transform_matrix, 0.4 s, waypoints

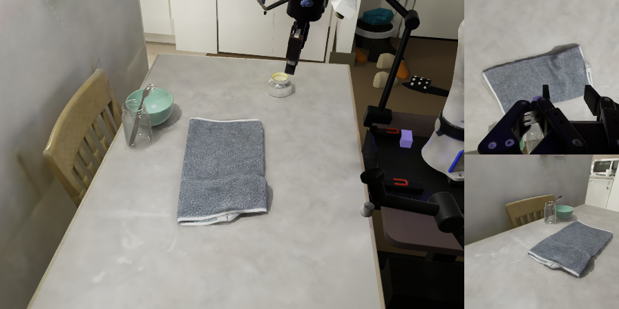R 456 95 348, 11 9 -99, 14 98 11, 50. Camera 482 1018 862, 9 -75 -65, -99 -12 0
matrix: -0.984 0.141 0.111 0.456 0.151 0.984 0.090 0.095 -0.096 0.106 -0.990 0.348; gripper: 0.050

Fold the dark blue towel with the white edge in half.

matrix: -0.998 0.027 0.058 0.531 0.030 0.998 0.049 0.001 -0.057 0.051 -0.997 0.252
